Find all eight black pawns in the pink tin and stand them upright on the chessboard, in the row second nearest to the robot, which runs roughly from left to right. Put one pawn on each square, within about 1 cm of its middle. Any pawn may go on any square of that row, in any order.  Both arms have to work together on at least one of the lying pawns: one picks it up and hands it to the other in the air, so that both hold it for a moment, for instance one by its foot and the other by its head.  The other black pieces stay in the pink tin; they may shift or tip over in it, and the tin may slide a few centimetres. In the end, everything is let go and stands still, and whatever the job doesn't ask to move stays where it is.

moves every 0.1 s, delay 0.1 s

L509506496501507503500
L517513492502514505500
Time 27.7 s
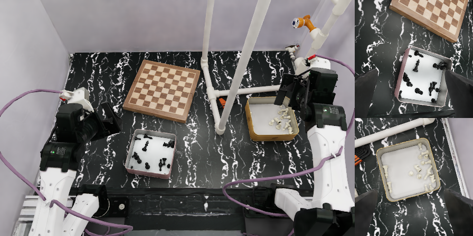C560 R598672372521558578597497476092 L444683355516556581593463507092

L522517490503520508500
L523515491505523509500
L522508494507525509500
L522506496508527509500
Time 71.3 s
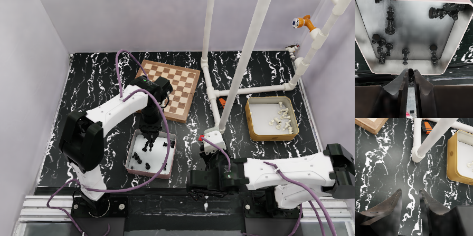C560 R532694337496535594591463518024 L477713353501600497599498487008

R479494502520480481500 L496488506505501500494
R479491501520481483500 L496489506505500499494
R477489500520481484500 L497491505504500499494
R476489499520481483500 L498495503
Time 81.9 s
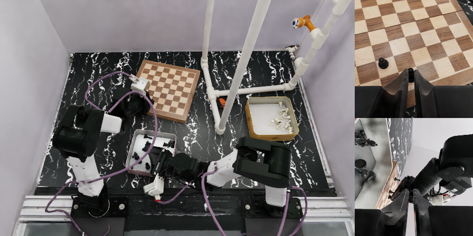C560 R473711343411525539470405494008 L475726408559529576580492441008

L505478518525506494494
L503480513521505495494
L502482510516503497494
L501485508513502498494
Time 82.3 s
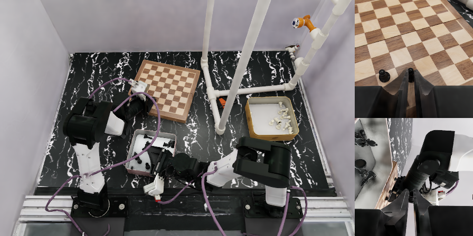C560 R473711343411525539470405494008 L476727411563517576578496437008

L500488506511502498494
L500491505510502499494
L500494505508502499494
L499496504507501499494
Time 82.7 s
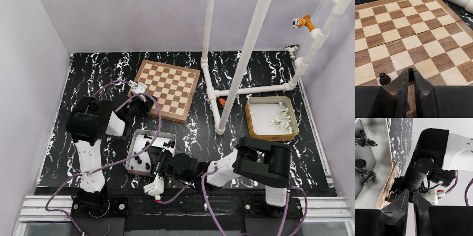C560 R473711343411525539470405494008 L477727411563513576577498436008

L499495504506501499494
L499496503505501500494
L498495503504501500494
L498495503504501500494
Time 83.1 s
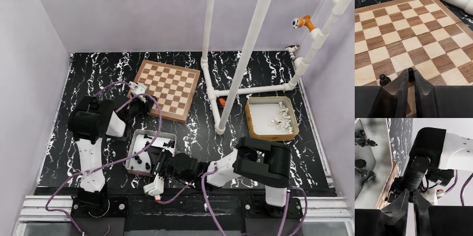C560 R473711343411525539470405494008 L477727412564511576577499436008

L498496503504501500494
L498496503504501500494
L499495503503501500494
L499496503
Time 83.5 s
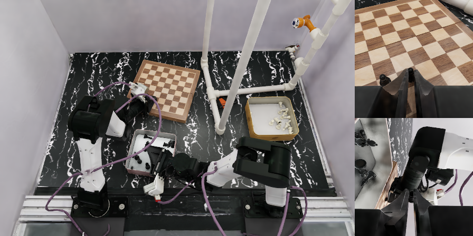C560 R473711343411525539470405494008 L477727412564510576576500435008

L499496503
L500496503
L500496502
L500496502
L500496502
L501496502
L501496502
L501496502
L501497501
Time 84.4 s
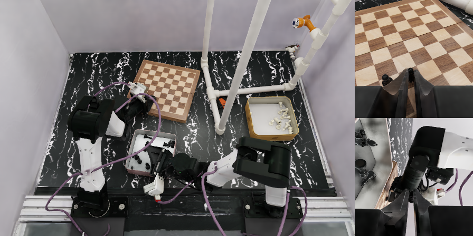C560 R473711343412525539470405494008 L476727412564510576576501435008

L501498500
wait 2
R506496513495504505493 L501498500501500500514
R512491526490508510493 L501498500501500500511
R516488534485511514493 L501495500501500500510
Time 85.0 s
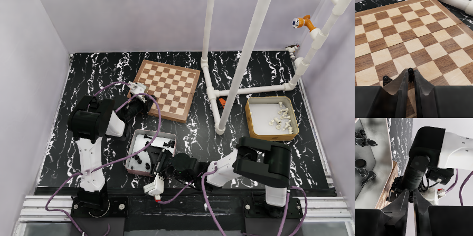C560 R474712346412525541471404497008 L476727412564510576576501435018

R517483537483513518493 L501491500
R513479530482512521493 L501487500
R510476525482511523493 L501482500
R509474523482511524493 L501477500
